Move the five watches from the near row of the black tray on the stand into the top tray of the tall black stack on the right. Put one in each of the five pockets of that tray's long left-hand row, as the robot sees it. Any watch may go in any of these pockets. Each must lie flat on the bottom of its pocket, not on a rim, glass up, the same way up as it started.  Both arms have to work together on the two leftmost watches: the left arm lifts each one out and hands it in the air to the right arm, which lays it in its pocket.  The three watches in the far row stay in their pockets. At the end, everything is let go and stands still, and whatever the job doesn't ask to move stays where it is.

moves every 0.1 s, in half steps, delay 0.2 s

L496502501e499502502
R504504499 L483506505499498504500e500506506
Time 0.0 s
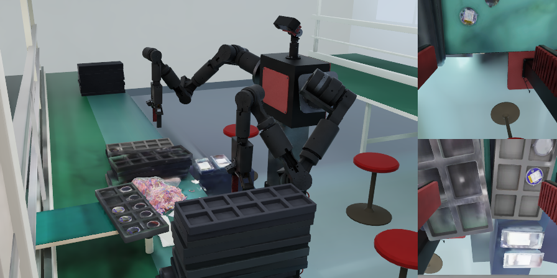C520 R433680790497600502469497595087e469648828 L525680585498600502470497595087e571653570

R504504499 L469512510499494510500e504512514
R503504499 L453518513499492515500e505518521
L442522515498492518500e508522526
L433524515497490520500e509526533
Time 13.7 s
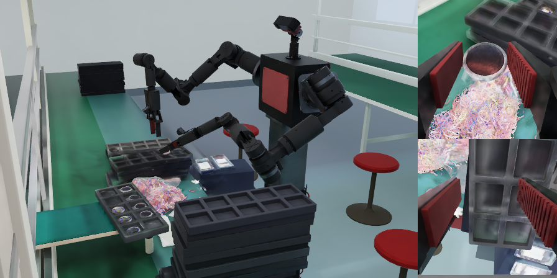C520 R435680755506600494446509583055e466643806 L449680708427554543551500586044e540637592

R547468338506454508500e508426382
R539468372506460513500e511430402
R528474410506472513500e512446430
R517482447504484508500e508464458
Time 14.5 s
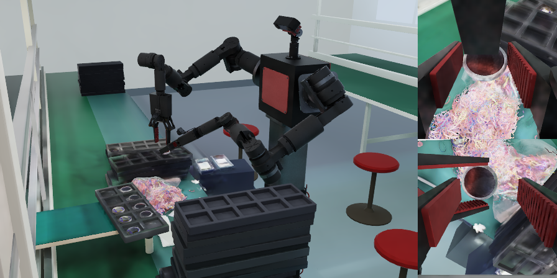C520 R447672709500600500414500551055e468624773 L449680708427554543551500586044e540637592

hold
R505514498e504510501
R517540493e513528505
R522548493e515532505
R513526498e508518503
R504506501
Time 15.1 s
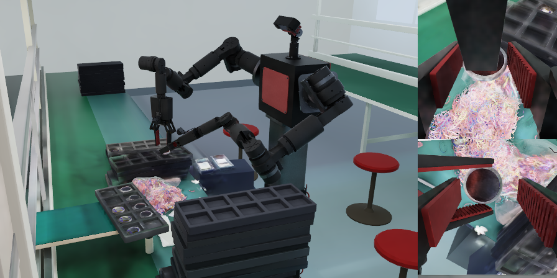C520 R449677708500600500414500551055e469626773 L449680708427554543551500586044e540637592

hold
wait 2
R501506498e502504501
R501518498e503508503
R503520499e503510503
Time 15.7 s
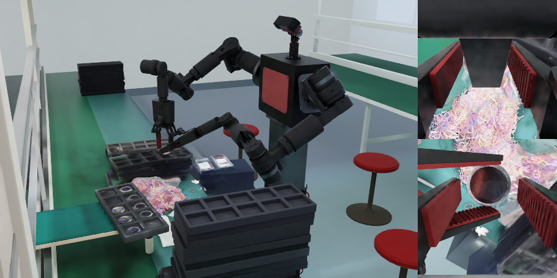C520 R450680708500600500414500551055e470628773 L449680708427554543551500586044e540637592

R502512501e504506501
R500504500
hold
hold
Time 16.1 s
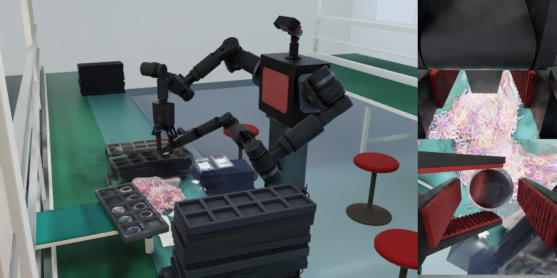C520 R450682708500600500414500551055e471629774 L449680708427554543551500586044e540637592

hold
R500500500500500500483
R500500500500500500483
R500498500500500500489
R500500500500500500495
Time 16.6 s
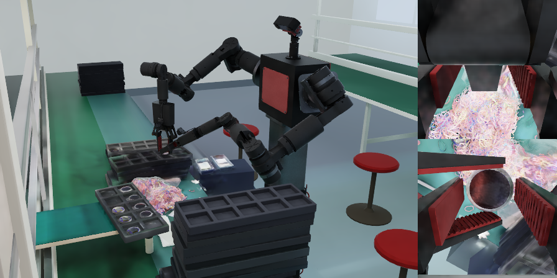C520 R450682708500600500414500551047e471630774 L449680708427554543551500586044e540637592

R500500500500500500495
R500500500500500500495
R500500500500500500505
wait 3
L500500500500500500519
L500498500500500500519
L500500500500500500514
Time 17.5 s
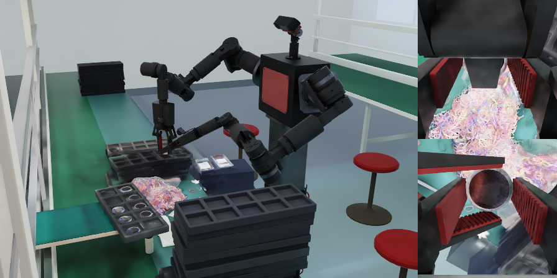C520 R450682708500600500414500551044e471630774 L449680708427554543551500586046e540637592

hold
hold
hold
hold
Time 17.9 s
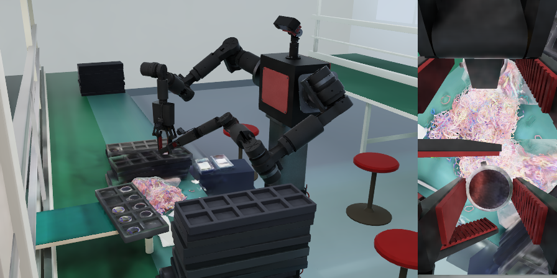C520 R450682708500600500414500551044e471630774 L449680708427554543551500586061e540637591

L521484488
L540470476
L545466474
L542470472
L533476480500500500490
L527480484500500500489
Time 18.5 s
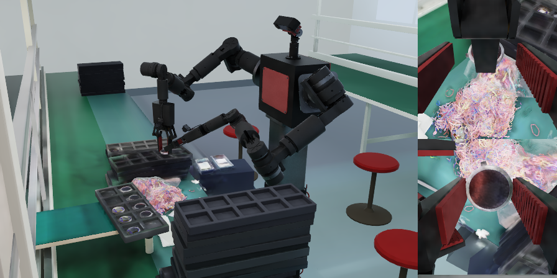C520 R450682708500600500414500551044e471630774 L456674704427553543551500586061e542637587

L515490493500500500492
L505498498e506508500
hold
hold
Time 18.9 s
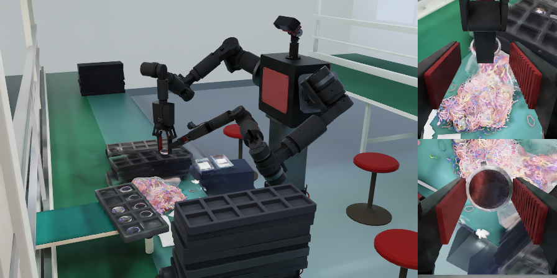C520 R450682708500600500414500551044e471630774 L461671701427554543551500586049e543636584

hold
hold
R492498499499496504500e495498507
R470496502496486511500e481494525
R446496508493474521500e462486552
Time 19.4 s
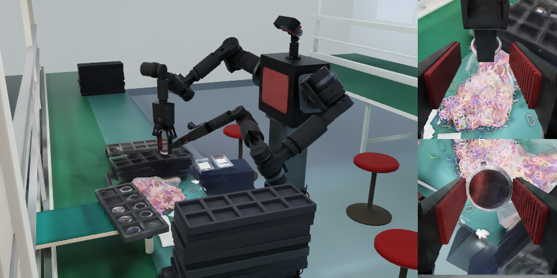C520 R450682707500600500414500551044e470629775 L461671701427554543551500586049e544637584

R430496518493462527500e447474579
R434502532496450528500e439462599
R448514556501444526500e438448620
R477534583509440518500e444436635
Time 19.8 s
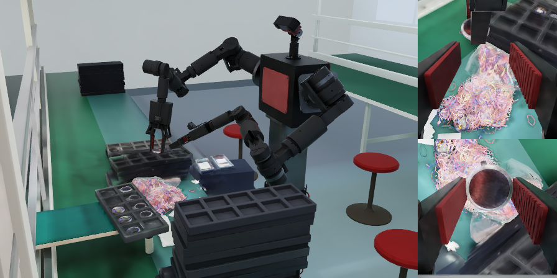C520 R439681709485599493405488529044e463625787 L461671701427554543551500586049e544637584

R508554615516440510500e455426643
R539568648520444498500e471418647
R567570670520452486500e487412644
R589564680518464479500e502412632
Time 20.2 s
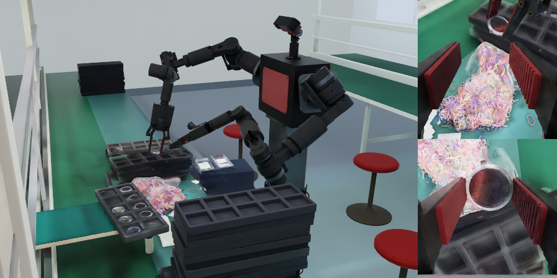C520 R438690727479597490404478483044e453613814 L461671701427554543551500586049e544637584

R599552675518476474500e514418615
R599536652515484476500e518428591
R581520614509492480500e519446566
R550510569505496487500e515468541
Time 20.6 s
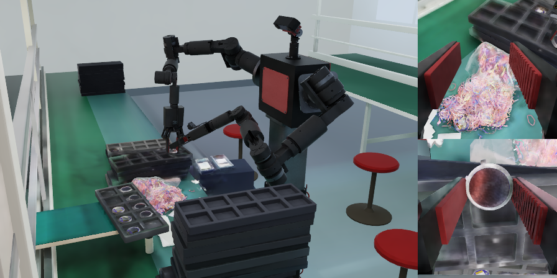C520 R457702761496600499410496457044e453596839 L461671701427554543551500586049e544637584

R518504528e505486515
R502500507
hold
hold
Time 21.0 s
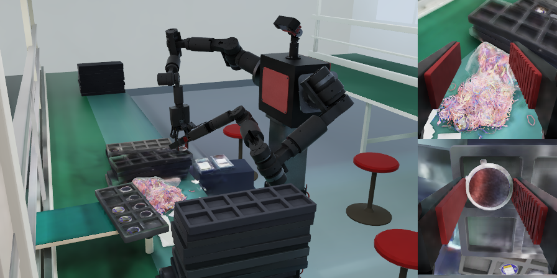C520 R466704774504600502411505455044e455590848 L461671701427554543551500586049e544637584

hold
R500508500e499504497
R497524503e499512497
R496528505e500512500
R500516506e500508500
R501504503
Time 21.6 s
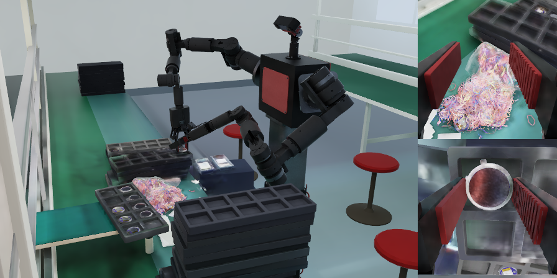C520 R465707774504600502411504454044e455590848 L461671701427554543551500586049e544637584

hold
hold
hold
R498502499e499502497
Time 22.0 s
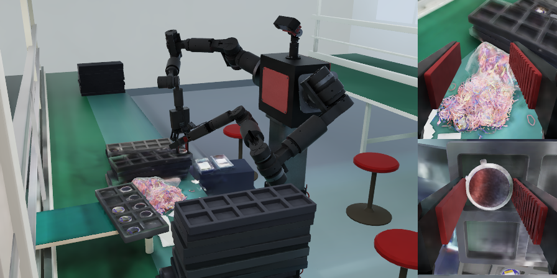C520 R466708775504600502411505454044e455591848 L461671701427554543551500586049e544637584

R497502497500502500500e499504497
R497502497e499504497
Re499502497
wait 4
R500508500e499504497
R500524500e499514496
R501528503e499516496
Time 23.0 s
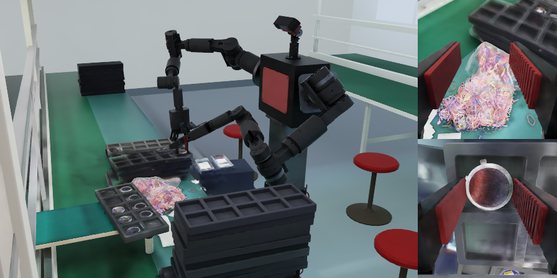C520 R465709774504600502411505454044e455592847 L461671701427554543551500586049e544637584

R500500500
R500500500500500500500
R498494495
R497492497
